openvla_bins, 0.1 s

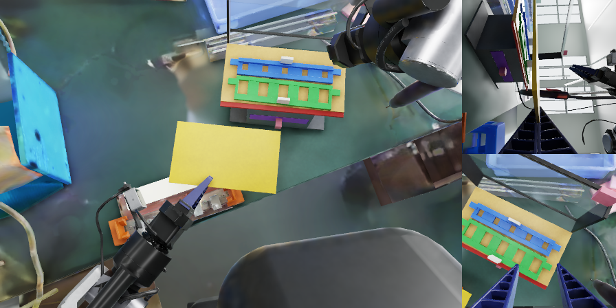R 202 -190 704, -18 -23 96, 93 -36 9, 43. L -46 52 779, 59 -79 19, 0 -24 -97, 3. Camera 919, 0 -24 -97

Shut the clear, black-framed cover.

134 118 127 123 133 141 111 128 128 128 128 128 128 0
